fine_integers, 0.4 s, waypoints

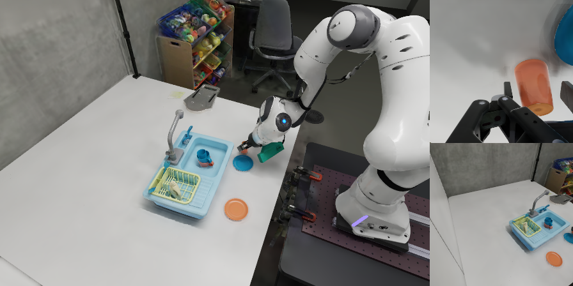R 474 -233 33, 45 -26 -86, 51 86 0, 60. Camera 295 543 907, 27 -62 -74, -92 -40 0
47411,-23304,3281,6882,25189,-1897,6029

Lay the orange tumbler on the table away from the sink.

47323,-23593,3244,7135,25185,-2051,1981
